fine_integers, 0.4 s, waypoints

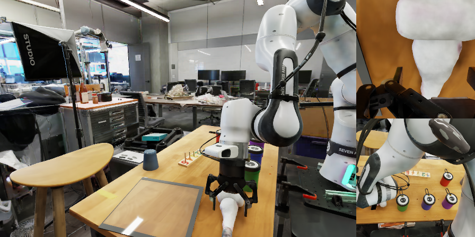R 340 350 22, -5 27 -96, -98 -19 0, 82. Camera 251 832 426, 46 -86 -23, -88 -48 -1
34047,35011,2249,-22740,18728,3192,8218

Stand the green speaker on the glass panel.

33853,34326,6184,-23240,18667,2835,8280
